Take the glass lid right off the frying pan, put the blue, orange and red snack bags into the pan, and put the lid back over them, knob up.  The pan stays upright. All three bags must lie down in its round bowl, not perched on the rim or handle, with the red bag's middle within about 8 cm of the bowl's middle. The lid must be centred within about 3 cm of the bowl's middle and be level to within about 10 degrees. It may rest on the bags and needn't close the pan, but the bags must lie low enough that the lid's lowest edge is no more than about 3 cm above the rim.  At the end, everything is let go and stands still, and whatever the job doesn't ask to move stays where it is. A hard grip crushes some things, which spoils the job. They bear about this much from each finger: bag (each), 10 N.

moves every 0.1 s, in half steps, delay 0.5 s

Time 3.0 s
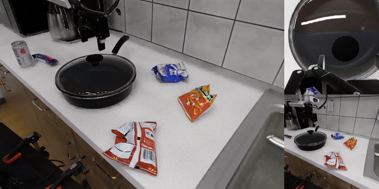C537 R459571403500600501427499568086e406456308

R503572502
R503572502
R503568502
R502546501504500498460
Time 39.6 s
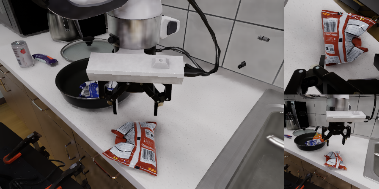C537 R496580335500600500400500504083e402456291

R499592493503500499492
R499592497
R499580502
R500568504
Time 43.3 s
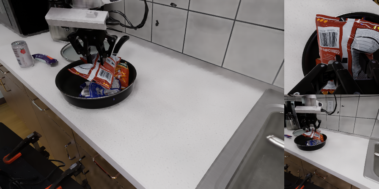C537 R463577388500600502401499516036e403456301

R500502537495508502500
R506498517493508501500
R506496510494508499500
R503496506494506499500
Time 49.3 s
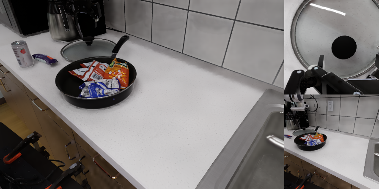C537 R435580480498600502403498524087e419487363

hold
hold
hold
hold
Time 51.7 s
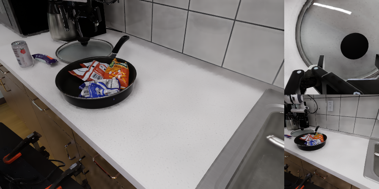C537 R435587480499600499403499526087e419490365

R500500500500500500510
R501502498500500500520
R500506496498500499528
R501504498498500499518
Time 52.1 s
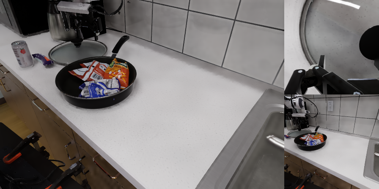C537 R435595480498600499403499526079e419493367

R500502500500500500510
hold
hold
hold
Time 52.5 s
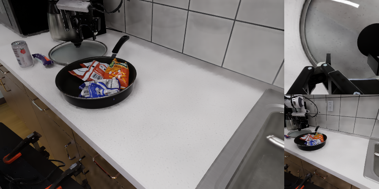C537 R434594480499600500403499525070e419492367

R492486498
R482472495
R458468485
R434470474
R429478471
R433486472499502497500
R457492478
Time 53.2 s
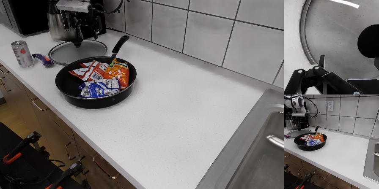C537 R434594480498600500403499525084e419492367

R479496488
R496500495
hold
R504500505
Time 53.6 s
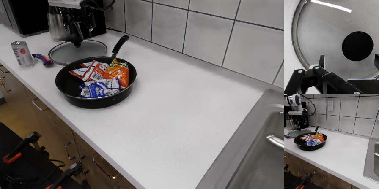C537 R427590478498600499403499525084e417488365

R504500505
R504498505
hold
hold
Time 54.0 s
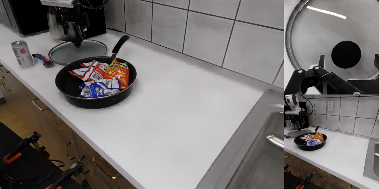C537 R422590475499600498403499525084e415486363

hold
hold
hold
hold
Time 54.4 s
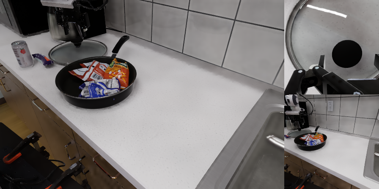C537 R423590476499600499403499526084e415486363

R500520504
R501538510
R501554510
R500566512
R500554512500500500460
R499538511500500500460
R499520511500500500460
R499510511500500500460
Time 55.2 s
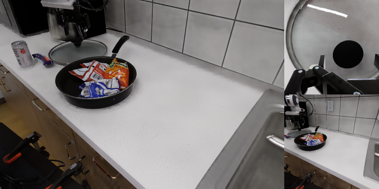C537 R423591476500600500403500526084e415486363

R499506511500500500460
R501506510500500500460
R501506510500500500460
R501506510500500500460
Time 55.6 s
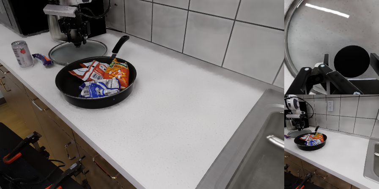C537 R423598476500600500403500526067e415488365

R501506510
R500506509
R499506506
R498506503
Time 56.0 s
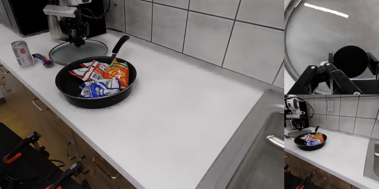C537 R423598476500600500403500526059e415488365

R503486502
R509464500
R510418499
R511372497
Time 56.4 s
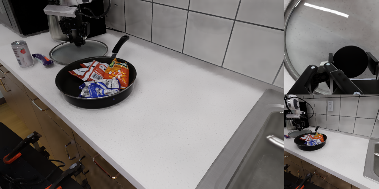C537 R423598477500600500403500526059e415489365

R511334488
R509310475
R520332436
R533364401
R548406362499496506490
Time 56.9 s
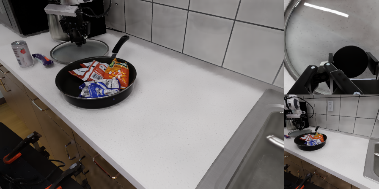C537 R425595478500600500404501527059e415487364

R559434331501494507490
R563454308501494507490
R560466300502496505490
R555470297504496505490
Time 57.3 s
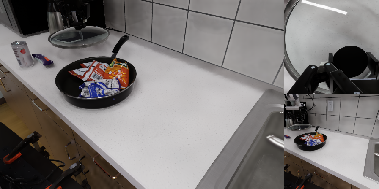C537 R427577476502600500404502528059e414482360

R552470299505496503490
R548468302507494504490
R547468304507494504490
R544470316509496505490
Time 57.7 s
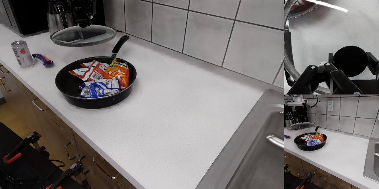C537 R439571458501600497404502527059e415471347

R540472327510496503490
R526482361510496503490
R512494390510494503490
R497510427510494503490
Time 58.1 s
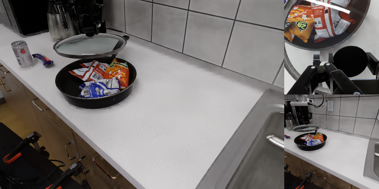C537 R451571433501600496404502527059e414462330

R490522453509494500490
R485514473509496500490
R487500483508496502490
R488486489508496502490
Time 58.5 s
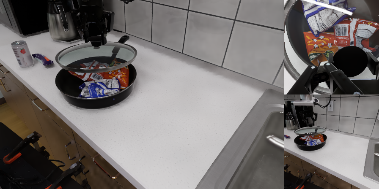C537 R461570410500600496404501528059e410457316

R491478492508496502490
R492478493508496502490
R491478492508496502490
R492478491506498501490
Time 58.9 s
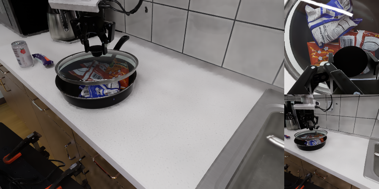C537 R461576404500600496404501527059e409457313

R493482489
R493488492
R493496496
hold
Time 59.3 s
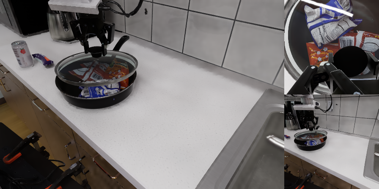C537 R461576404500600497404500526059e409457312

R499504502
R502504504
R504504505
R504502505
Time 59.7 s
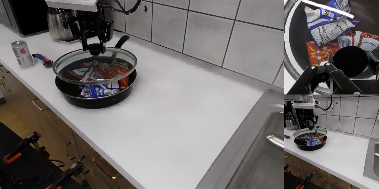C537 R460573402500600500403500526059e407456309

R504502505
R504502505
R504518509506500501490
R507532513512500502490
R506542510511500504490
R505544503508498502490
R505540498
R504536498
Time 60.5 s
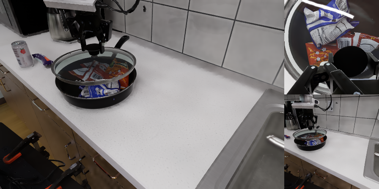C537 R460573402499600500403499526059e407456309

R502524497502500501521
R502514497502500501521
R502504497502500501521
R500504496500498500515
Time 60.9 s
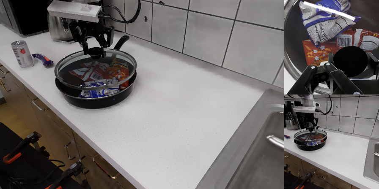C537 R460578404498600505403497526059e408456311

R499508490499498502506
R497510489
R497510489
R494510490
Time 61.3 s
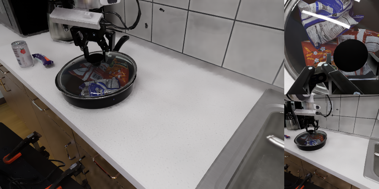C537 R461581405498600507404497526069e409457312

R492510493
R493506496
R494504499
hold
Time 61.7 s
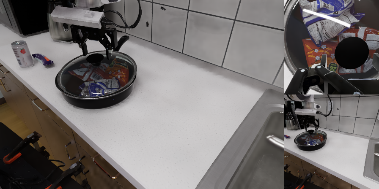C537 R461581405498600507403497526080e409457312

R499480502
R502460501
R502428501500500500505
R500400500500500500505
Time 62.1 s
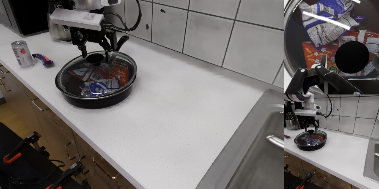C537 R461582404498600506403496525080e409457312

R501400498498500499506
R500410496
R501442494
R503468495
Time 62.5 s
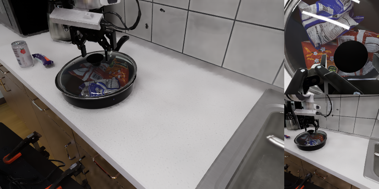C537 R460580404498600507403496525080e409456311

R503486495
R505494496
R505494496
R505494496
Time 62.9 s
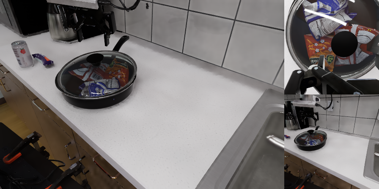C537 R460568404497600508403496524086e406456305

R506494497
R507494499
R505498498
R504500500
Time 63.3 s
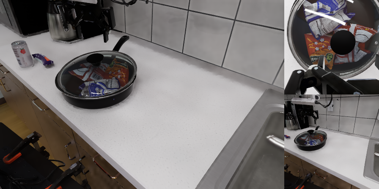C537 R460566404497600508403495524086e405456304

hold
hold
hold
hold
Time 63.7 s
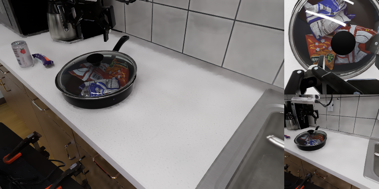C537 R460565404498600507403496524086e405456304

hold
hold
hold
hold
